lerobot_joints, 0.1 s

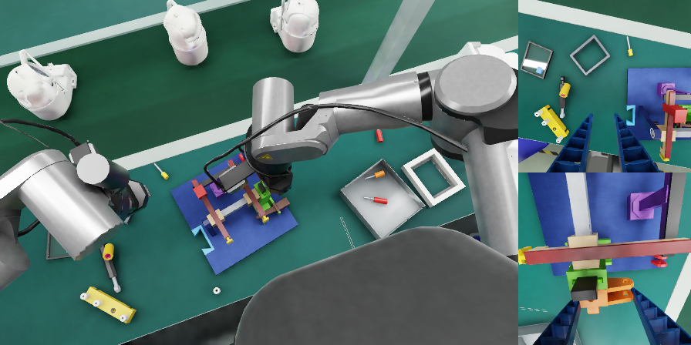R joints -87 -43 90 -90 95 -68 59, 379 -86 116, 0 0 -100, 98 20 0, 60. L joints -61 67 -51 -121 68 88 12, 376 211 213, 25 6 -97, 22 -98 0, 28. Camera 144 23 878, 31 -11 -94, -33 -95 0
{"right_j1.pos": -87.0, "right_j2.pos": -42.6, "right_j3.pos": 90.1, "right_j4.pos": -90.3, "right_j5.pos": 95.4, "right_j6.pos": -68.1, "right_j7.pos": 58.5, "right_grip.pos": 60, "left_j1.pos": -61.2, "left_j2.pos": 67.1, "left_j3.pos": -51.0, "left_j4.pos": -120.8, "left_j5.pos": 68.2, "left_j6.pos": 88.4, "left_j7.pos": 11.8, "left_grip.pos": 27}

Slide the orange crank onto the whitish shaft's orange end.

{"right_j1.pos": -87.1, "right_j2.pos": -42.4, "right_j3.pos": 90.1, "right_j4.pos": -90.2, "right_j5.pos": 95.5, "right_j6.pos": -68.3, "right_j7.pos": 58.7, "right_grip.pos": 20, "left_j1.pos": -61.2, "left_j2.pos": 67.1, "left_j3.pos": -51.0, "left_j4.pos": -120.8, "left_j5.pos": 68.2, "left_j6.pos": 88.4, "left_j7.pos": 11.8, "left_grip.pos": 27}
